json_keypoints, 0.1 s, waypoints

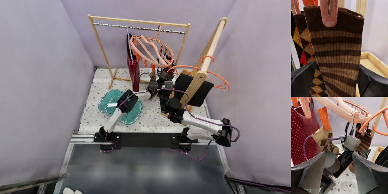R 269 -93 383, 98 9 17, 9 -100 2, 52. L 483 -194 229, 68 -64 35, -68 -73 -1, 75. Camera -169 8 973, 49 0 -87, 1 -100 1
{"right": {"points": [151.4, -103.3, 362.5, 266.2, -57.1, 382.1, 272.4, -128.5, 383.2]}, "left": {"points": [400.6, -117.2, 187.6, 450.2, -229.1, 229.0, 515.3, -159.2, 229.7]}}

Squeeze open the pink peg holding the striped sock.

{"right": {"points": [150.9, -103.9, 362.0, 265.4, -57.4, 381.3, 271.9, -128.0, 382.5]}, "left": {"points": [399.9, -121.7, 172.9, 467.5, -215.7, 211.0, 496.7, -185.2, 211.0]}}
